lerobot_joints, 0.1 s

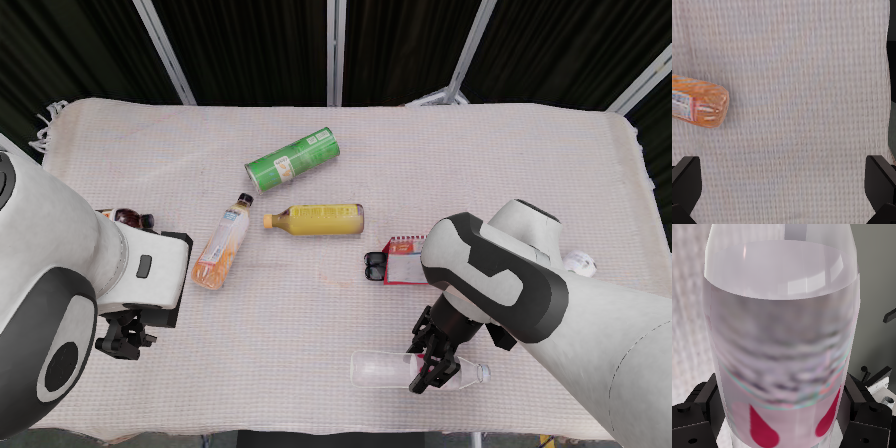R joints 13 8 -8 -143 28 107 36, 286 -124 113, -63 38 -68, -75 -7 66, 55. L joints -1 -40 0 -153 1 112 44, 331 249 313, -1 2 -100, -100 0 1, 85. Camera 243 13 867, 36 2 -93, 8 -100 1
{"right_j1.pos": 12.9, "right_j2.pos": 8.4, "right_j3.pos": -7.6, "right_j4.pos": -142.7, "right_j5.pos": 28.0, "right_j6.pos": 107.5, "right_j7.pos": 35.6, "right_grip.pos": 64, "left_j1.pos": -0.6, "left_j2.pos": -40.2, "left_j3.pos": -0.3, "left_j4.pos": -152.7, "left_j5.pos": 0.6, "left_j6.pos": 111.9, "left_j7.pos": 44.0, "left_grip.pos": 100}

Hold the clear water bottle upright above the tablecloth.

{"right_j1.pos": 10.5, "right_j2.pos": 13.7, "right_j3.pos": -9.3, "right_j4.pos": -137.4, "right_j5.pos": 31.9, "right_j6.pos": 99.8, "right_j7.pos": 43.0, "right_grip.pos": 18, "left_j1.pos": -0.6, "left_j2.pos": -40.2, "left_j3.pos": -0.3, "left_j4.pos": -152.7, "left_j5.pos": 0.6, "left_j6.pos": 111.9, "left_j7.pos": 44.0, "left_grip.pos": 100}
